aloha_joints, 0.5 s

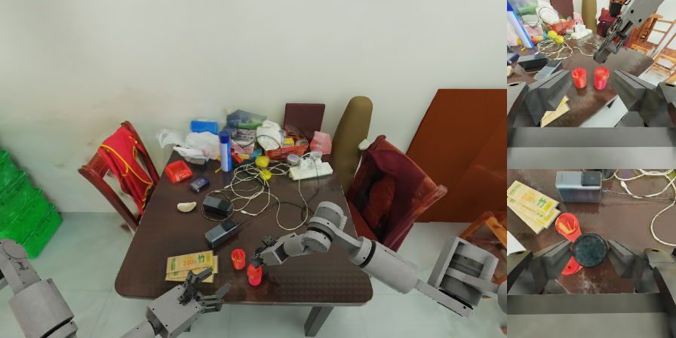R joints 130 -87 -129 -82 22 75 21, 518 -28 116, 38 33 -87, 65 -76 -1, 52. L joints 52 68 32 -108 47 82 -115, 408 105 172, 68 -57 -46, -64 -77 0, 60. Torso joints 88. Base. Camera 105 -1 900, 73 0 -68, -1 -100 0
[0.904, 1.189, 0.561, -1.879, 0.820, 1.439, -2.008, 0.80, 2.274, -1.519, -2.255, -1.423, 0.392, 1.315, 0.362, 0.70, 0.088, 0.000, 0.000, 0.000]

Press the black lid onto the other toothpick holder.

[0.904, 1.189, 0.561, -1.879, 0.820, 1.439, -2.008, 0.82, 2.305, -1.655, -2.217, -1.261, 0.300, 1.276, 0.332, 0.56, 0.088, 0.000, 0.000, 0.000]
